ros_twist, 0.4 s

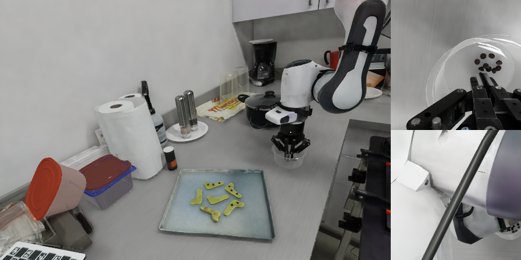R 407 -57 19, 0 1 -100, -98 -20 0, 5. Camera 251 594 488, 60 -66 -45, -77 -62 -13

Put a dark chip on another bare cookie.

twist: {linear: {x: 0.033, y: 0.049, z: 0.171}, angular: {x: 0.01, y: 0.00, z: -0.05}}
gripper: {position: 0.000}
